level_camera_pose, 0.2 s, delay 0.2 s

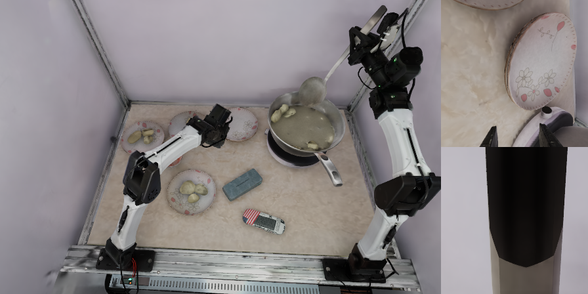R 393 433 686, -37 -28 89, 91 6 40, 9. L -3 840 607, 25 82 52, 36 -58 73, 33. Camera 965, -1 84 54, 100 1 0
R598608422463472589591506540009 L499710402525582552536442573033

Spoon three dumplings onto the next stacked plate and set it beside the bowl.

R598608422463472589591506540000 L501720406525582552536442573044
